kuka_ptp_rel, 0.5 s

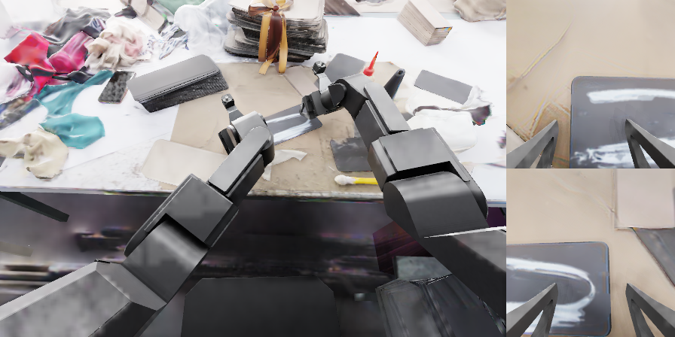R joints -41 9 13 -46 -19 22 54, 734 -169 37, 46 30 -84, 42 -90 -9, 70. L joints 28 7 -37 68 17 63 -56, 629 52 29, 51 15 -85, 43 -89 11, 69. Torso joints 62. Base. Camera 221 22 553, 50 -1 -86, -2 -100 0

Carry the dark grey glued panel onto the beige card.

R: PTP_REL {A1 -0.85, A2 -0.22, A3 0.29, A4 2.13, A5 0.23, A6 0.29, A7 -0.86}
R: GRIP(70.5)
L: PTP_REL {A1 0.62, A2 -0.62, A3 -1.31, A4 -0.82, A5 1.28, A6 0.30, A7 1.17}
L: GRIP(69.9)
